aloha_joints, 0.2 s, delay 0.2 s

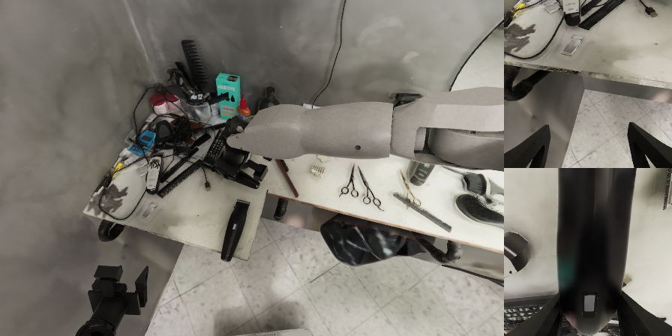R joints -77 -20 105 80 89 55 11, 602 87 79, 13 19 -97, -84 54 -1, 43. L joints -46 8 18 -127 5 22 18, 331 340 71, 86 -8 -51, -14 -99 -7, 64. Torso joints -39. Base. Head -5 56. Camera 166 55 726, 56 -5 -83, -9 -100 0
[-0.806, 0.135, 0.310, -2.220, 0.086, 0.379, 0.308, 0.71, -1.342, -0.342, 1.835, 1.394, 1.550, 0.953, 0.185, 0.47, -0.039, 0.000, 0.000, 0.000, -0.096, 0.977]

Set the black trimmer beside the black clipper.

[-0.806, 0.135, 0.310, -2.220, 0.086, 0.379, 0.308, 0.71, -1.296, -0.349, 1.755, 1.438, 1.300, 0.932, 0.529, 0.28, -0.039, 0.000, 0.000, 0.000, -0.096, 0.977]
